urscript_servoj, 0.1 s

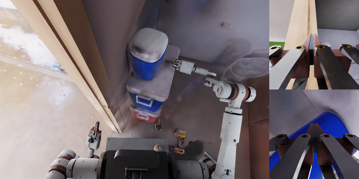R joints 27 82 -90 -75 -83 66 -11, 712 -220 881, 47 87 -18, -60 16 -78, 0. L joints 129 94 -70 -119 24 -58 -11, 234 245 871, 56 -29 77, -43 -90 -3, 0. Camera 41 -2 1716, 46 3 -89, 2 -100 -2
servoj([0.4747, 1.4373, -1.5715, -1.3083, -1.4438, 1.1449, -0.1962]) # right
rq_move(255) # right
servoj([2.2440, 1.6341, -1.2181, -2.0773, 0.4113, -1.0206, -0.1838]) # left
rq_move(255) # left

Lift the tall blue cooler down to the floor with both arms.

servoj([0.3840, 1.4766, -1.6161, -1.0926, -1.4609, 1.1849, -0.2488]) # right
